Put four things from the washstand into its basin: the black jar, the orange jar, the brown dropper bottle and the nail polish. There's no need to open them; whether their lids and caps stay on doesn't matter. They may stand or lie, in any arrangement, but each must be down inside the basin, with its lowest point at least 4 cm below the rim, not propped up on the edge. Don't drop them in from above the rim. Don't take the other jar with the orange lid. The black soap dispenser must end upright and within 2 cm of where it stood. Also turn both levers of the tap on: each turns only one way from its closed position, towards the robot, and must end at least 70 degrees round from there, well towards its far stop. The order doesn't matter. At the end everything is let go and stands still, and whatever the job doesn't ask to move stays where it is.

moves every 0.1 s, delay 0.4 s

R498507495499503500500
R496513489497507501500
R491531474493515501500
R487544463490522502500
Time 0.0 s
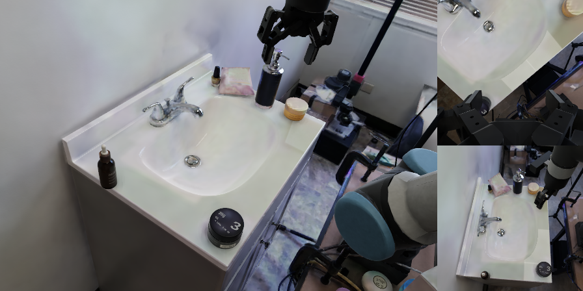C542 R546576398498600500597502525085

R483557453487528502500
R482560450487530503500
R482562448486530503500
R482563448486530503500
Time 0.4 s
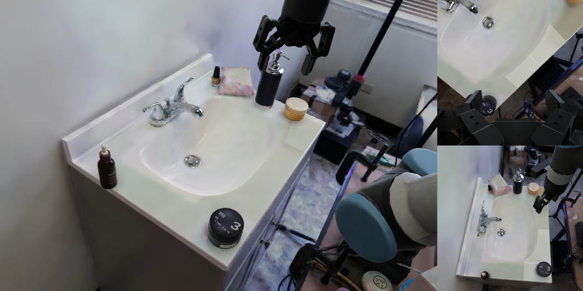C542 R544582393496600495599504514085

R482562449486530503500
R482562448486530502500
R483559450487529502500
R484557453487527502500
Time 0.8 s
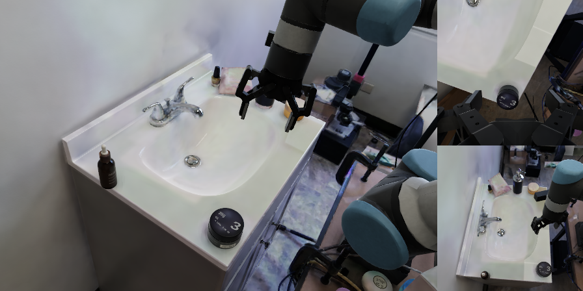C542 R537603376488598482597508476085

R489542465490520502500
R493530475493514501500
R498513488497506500500
R501507493498502499500
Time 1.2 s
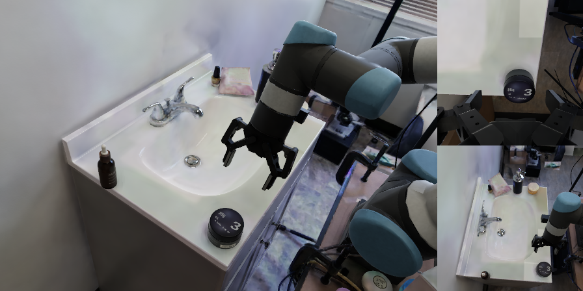C542 R530624358476593473581504441085

R502502497
R502501498
R501501499
R501501499
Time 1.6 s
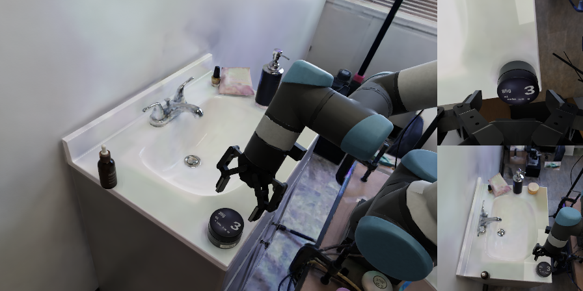C542 R527634351469591471570501429085

hold
hold
hold
hold
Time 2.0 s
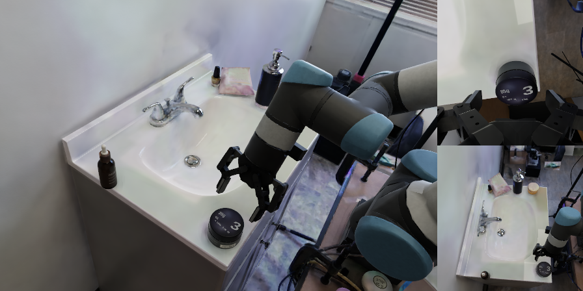C542 R527634350470591470571500429085

R500508495
R499515492
R495527488
R491532488
R491531489
R493525492
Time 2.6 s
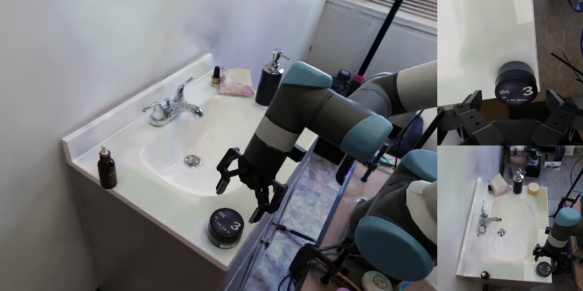C542 R527635350470591470571500429085

R497513496
R499506498
R500500500500500500460
R500500500500500500460
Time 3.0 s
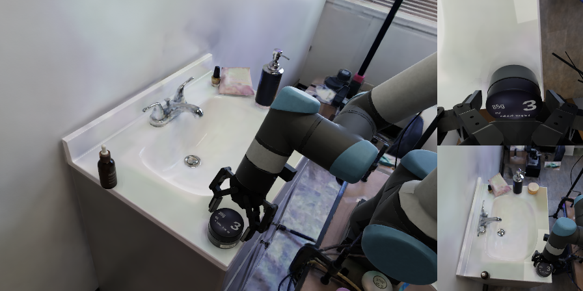C542 R524645346470590470571500429085

R500500500500500500460
R501499500501501500460
R500499501501501500460
R500500501500500500460
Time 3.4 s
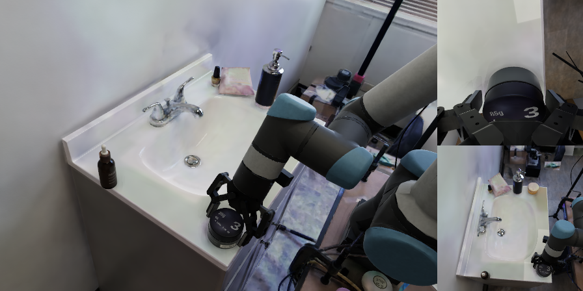C542 R524648345470590470571500429078

R502489502
R502481504
R502472506
R502472506
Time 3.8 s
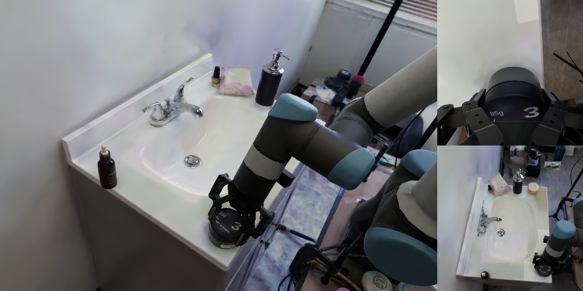C542 R524647345470591470570500429071

R501481504
R499491503
R498498502
R498498502
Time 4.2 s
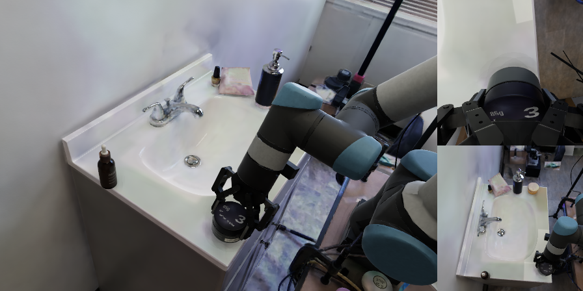C542 R525641346471591470571499429071

R499498502
R498498502
R499499501
hold
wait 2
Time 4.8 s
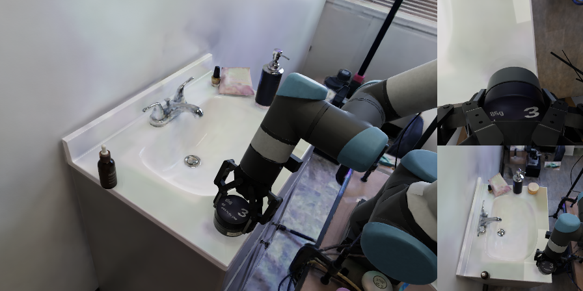C542 R526638346470591470571499429071

R498501506500504500490
R497501512499508499490
R492503530498519499490
R489505543497526499490
R485507558496535499490
R484509561495537498490
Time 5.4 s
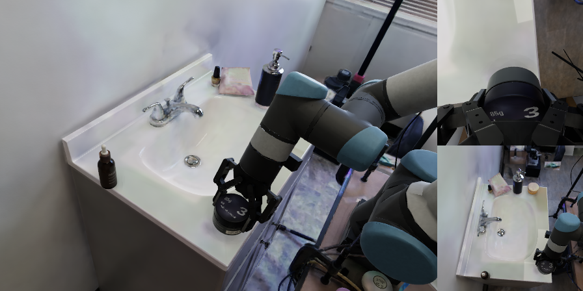C542 R525637348469590471569500427071

R484510562495540498490
R484511560495540498490
R486511556496540498490
R486512554496540498490
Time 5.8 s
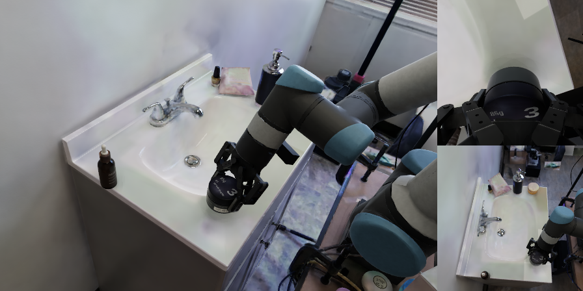C542 R521639361463590477547497412071

R488513548496538498490
R490514544496537499490
R491514540496533499490
R491515539496530499490
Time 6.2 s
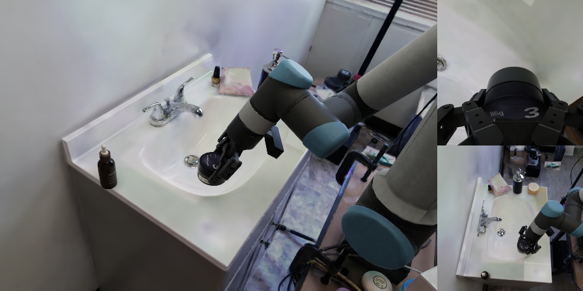C542 R515643384457590494492490401071

R488520541496530498490
R487524542496532498490
R487526535497526498490
R489524526498518499490
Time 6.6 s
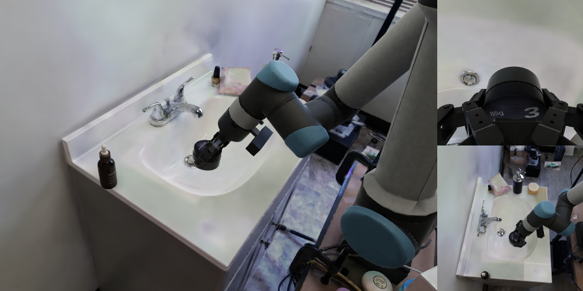C542 R511647400459591509450485415071

R486535518500507500490
R483545516500503500490
R483546511
R486538508
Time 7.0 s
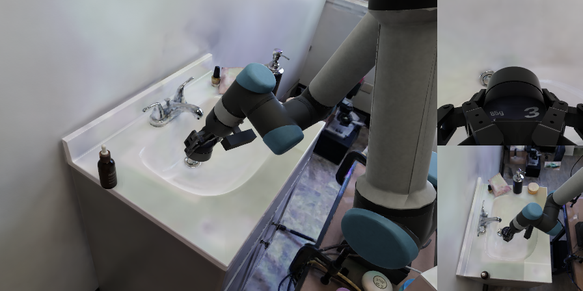C542 R507655414465592518423483438071

R491527505
R493522504
R496511502
R498506501
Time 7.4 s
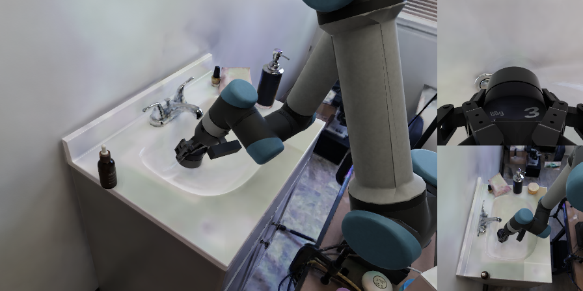C542 R502670419466592519421483442071

R500501500500500500515
R500500500500500500515
R500500500500500500515
R500500500501500500512
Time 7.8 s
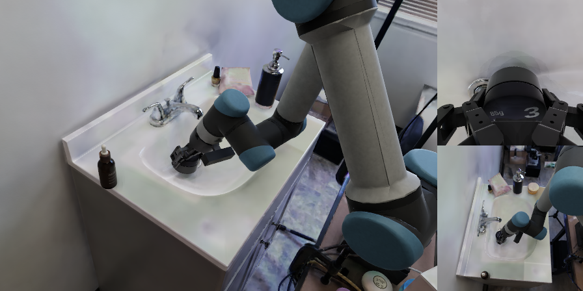C542 R499676421466592519421483442071

hold
hold
hold
hold
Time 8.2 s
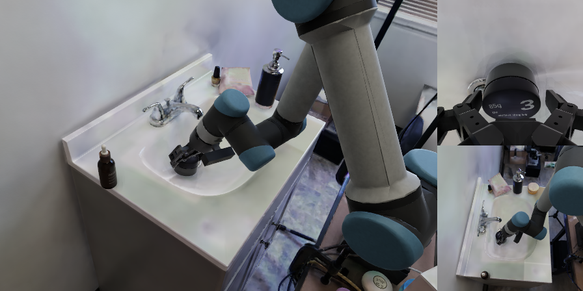C542 R499676421466592519421483442085

hold
R504494498
R506486496
R516467496
R523454497500499500500
R539447508502494499500
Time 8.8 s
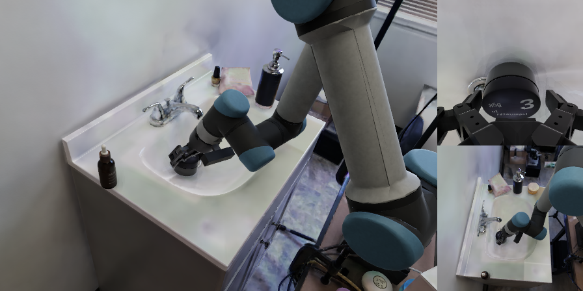C542 R499676421466592520421483441085

R548451519503490499500
R556454528504487499500
R556455529504487500500
R558458530505486500500
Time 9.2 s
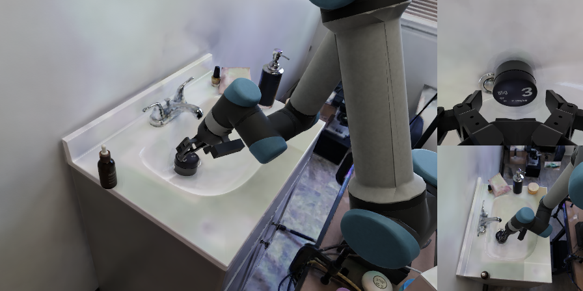C542 R506665419466592519421483441085

R560460531505485500500
R563467532505485499500
R565472533504486499500
R566479533504487499500
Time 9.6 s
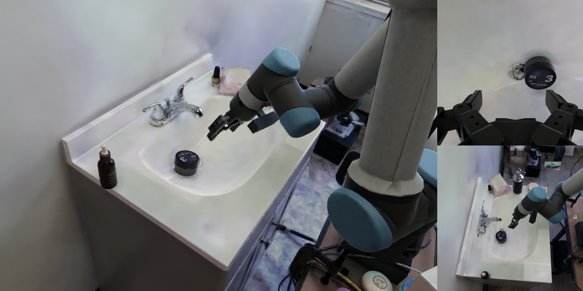C542 R522651427465592518430487430085

R567483534504487499500
R568488535505487499500
R569491536505488499500
R565495534504489500500
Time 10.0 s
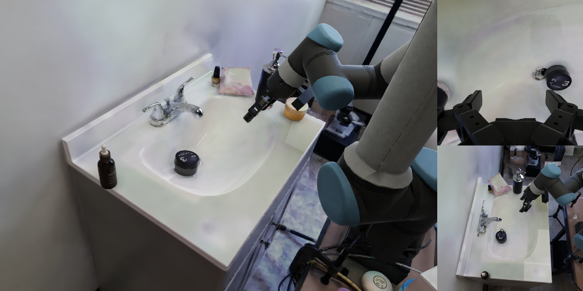C542 R548638439462591516445492417085

R561497532504489500500
R544499524503492500500
R531499517502494499500
R513499508
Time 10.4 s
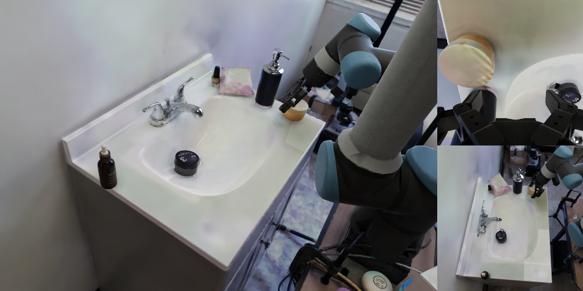C542 R572634451461591514459497409085

R507499504
hold
hold
hold
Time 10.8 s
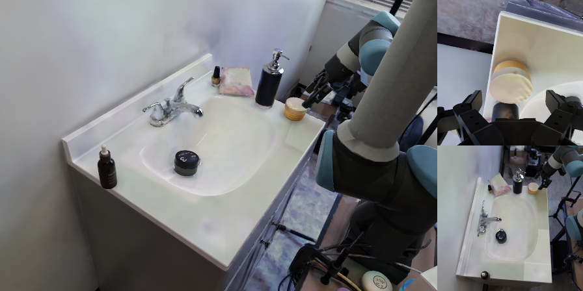C542 R587634458460591513468500405085

hold
R496506501
R491514502
R486526503
R484533504
R485532503
R488526502
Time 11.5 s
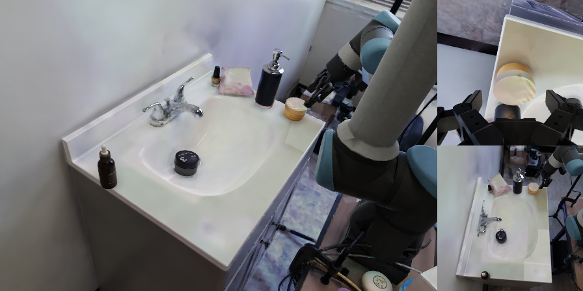C542 R587635459460591513469500405085

R493514499
R496507498
R498502498500500501460
R499501498500500500460
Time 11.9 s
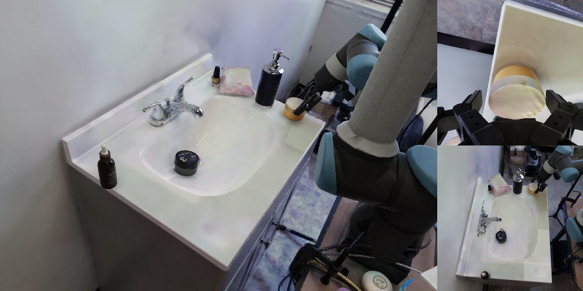C542 R583644461460591513469500405085

R499501498500500500460
R499501498500500500460
R499501499500500501460
R500500500500500500460
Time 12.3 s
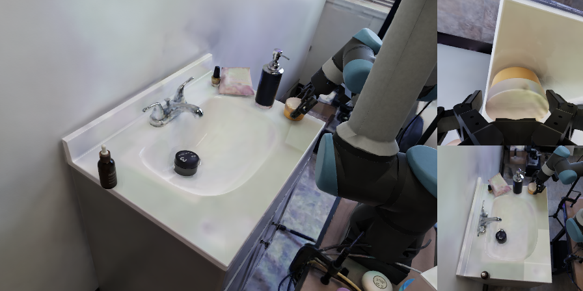C542 R581647461460591513469500405077

R503491499
R505481499
R506473499
R506472500
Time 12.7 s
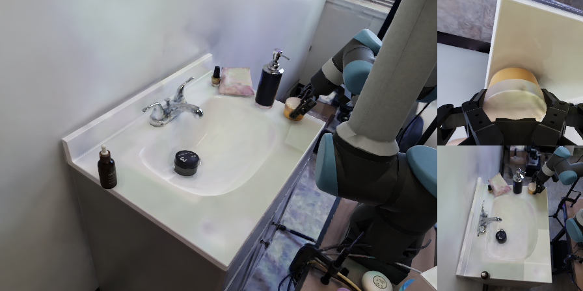C542 R581647461460591513469500405069

R504481501
R503490502
R501498502
R501498502
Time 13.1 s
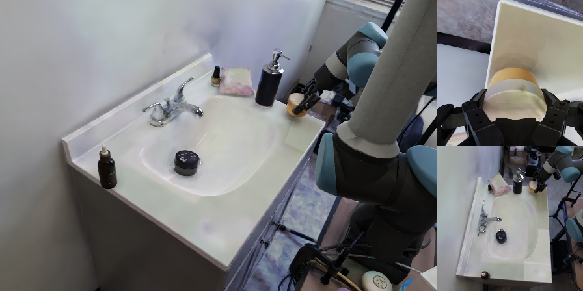C542 R582641460460591513469499405069

R501498502
R501498502
R500499502
R500499501
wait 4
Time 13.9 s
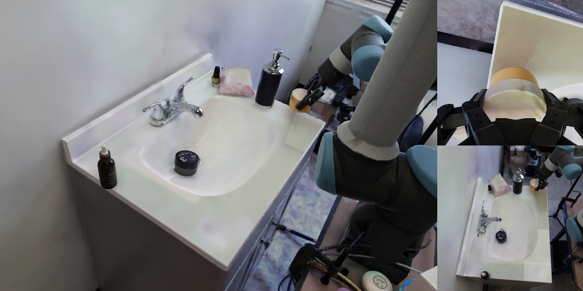C542 R583638460460591513469500405069

R494500495
R488501490501499500490
R471503476502497499490
R458506466503495497490
R444508458503493496490
R439510457504492496490
R433514462504492496490
R431517467505491496490
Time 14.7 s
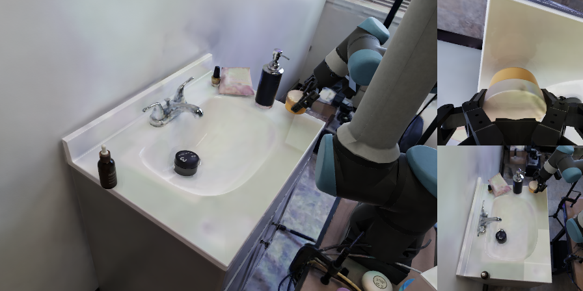C542 R577638455460591514471502404069

R429522479505491495490
R429524487505491495490
R431532497504492495490
R434538501504492496490
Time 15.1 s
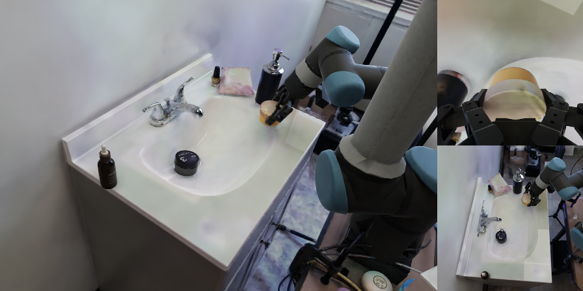C542 R555642442464592515480508402069

R448550506503495497490
R461557508
R478553508
R484543506
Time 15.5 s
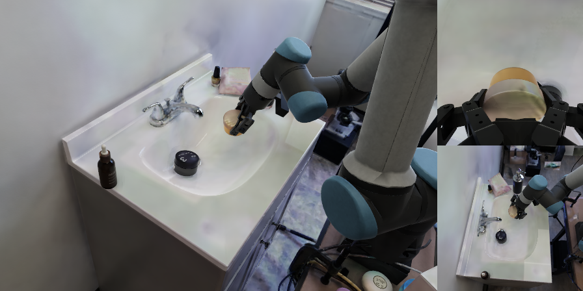C542 R529651438467593517492515401069

R491529504
R493523503
R497512502
R498506501
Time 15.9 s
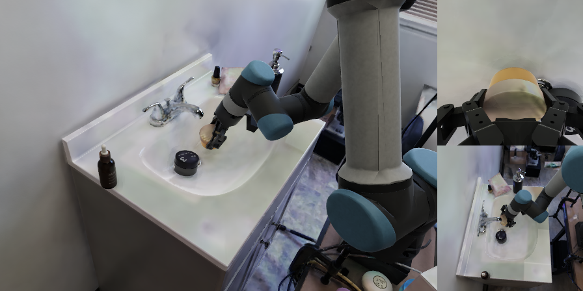C542 R516668441468593518495517402069

R500501500500500500516
R500501499500500500516
R501501499500500500516
R501501499499500500513
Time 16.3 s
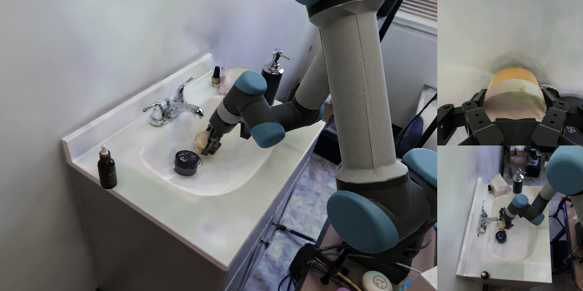C542 R514676442468593518495517402069

hold
hold
hold
hold
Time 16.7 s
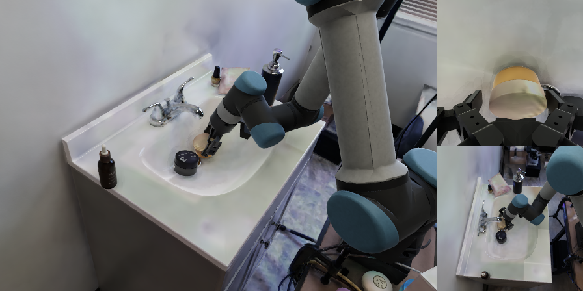C542 R513676442468593518495517402085

R503492499
R505485497
R509468490
R511456483
R504452463499504502500
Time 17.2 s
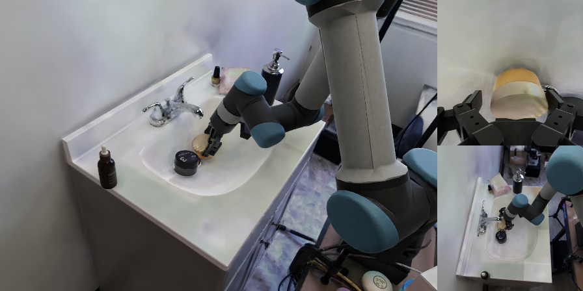C542 R514676442468593517495516401085

R495458449499507504500
R488463435498510505500
R487464433498509505500
R481463433497510506500
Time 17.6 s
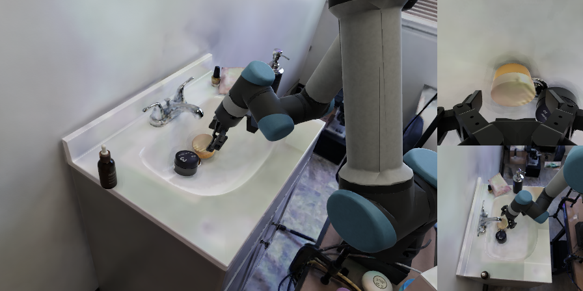C542 R517665437468593517494516401085

R476463435497510506500
R467462440498511506477
R462463442498510505477
R454463448498509505478
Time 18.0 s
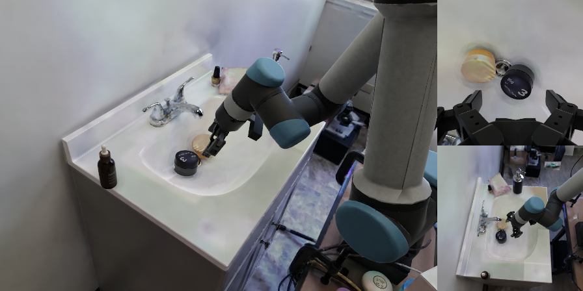C542 R514653418465592518484513402085

R449462451497509505492
R444462457498509505500
R442463460498509505500
R443466466498508505500
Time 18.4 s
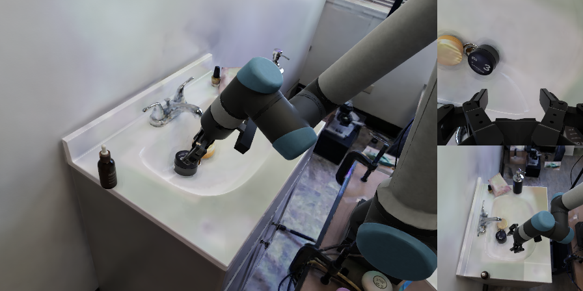C542 R501639394461590520469508405066

R445468468498507504500
R460477477499505503500
R472484484499504502500
R489494493
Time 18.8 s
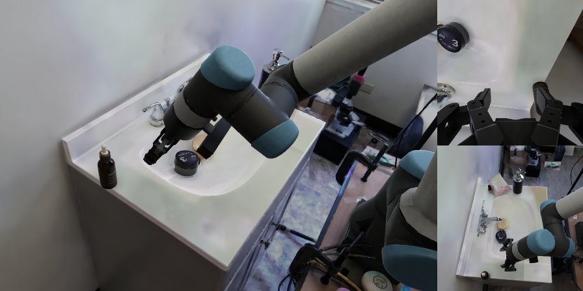C542 R481626379458588522459503409062

R494497497
hold
hold
hold
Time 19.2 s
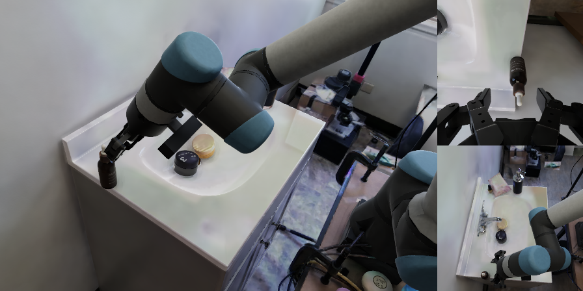C542 R467618371456587524453500412062

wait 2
R496505499
R491511498
R483526503
R479538508
R479541511
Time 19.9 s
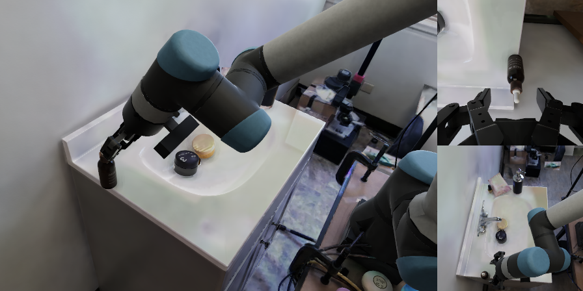C542 R466618371456587524452500412062

R482535510
R486525508
R489520506
R494510504500500500460
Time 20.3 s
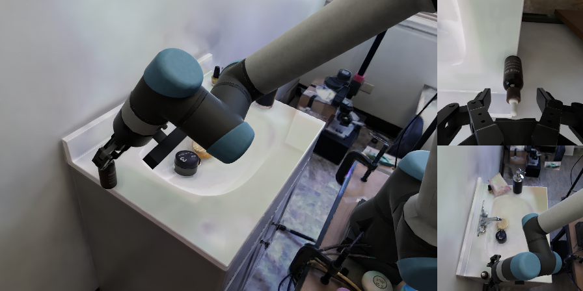C542 R461627372456587524452500412062

R497503502500500500460
R499499501500500500460
R499499501500500500460
R499499501500500500464
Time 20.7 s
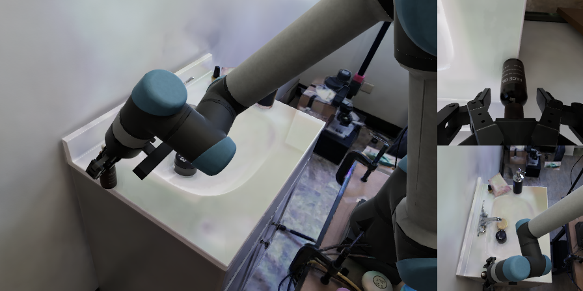C542 R456637374456587524452500412062

R500499501500500501464
R500499501500500501464
hold
R502491499
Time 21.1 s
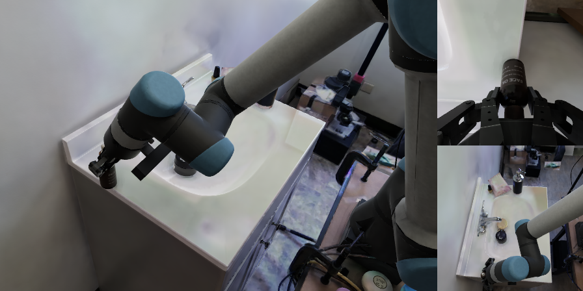C542 R456637375457587524452500412036

R504482498
R506475497
R506475496
R505484497
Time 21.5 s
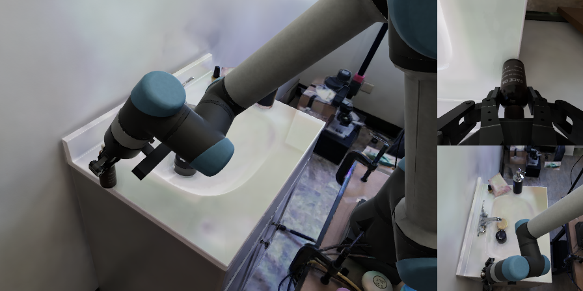C542 R456637375456587524452500412036

R502492498
hold
hold
hold
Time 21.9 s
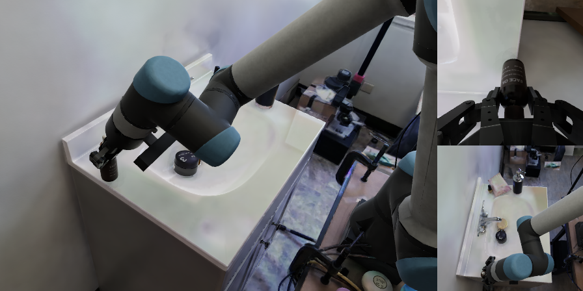C542 R457629374456587524452500412036

hold
R507499503
R513500507500500499490
R531502519499501498490
R542504528498501497490
R556506538497502496490
R558506541497502496490
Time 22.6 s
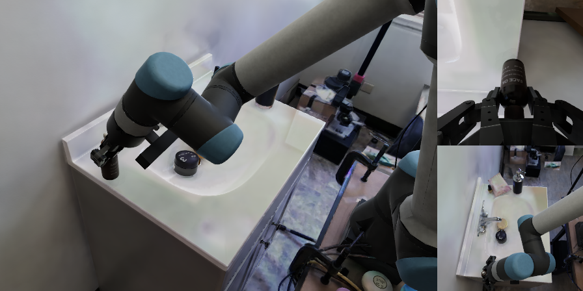C542 R459628374456587524452500412036

R561508544497503495490
R559510546497502495490
R557514548497502494490
R554516550496502494490
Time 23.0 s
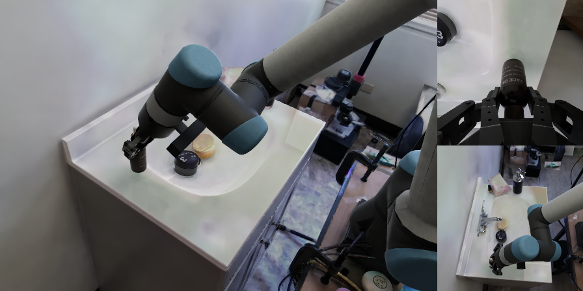C542 R474630384460589522451500413036

R551520552496503494490
R548522554496503495490
R541532548497502495490
R536540542497502496490
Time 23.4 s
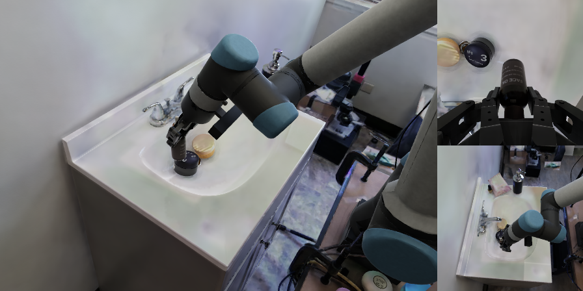C542 R496634401467592520449500414036

R521552525498501497490
R511557514
R501552502
R501542501
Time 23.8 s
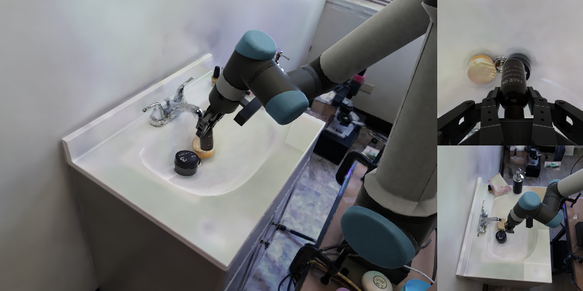C542 R511641418473595517446500416036

R500529499
R500524499
R500514499
R500507500
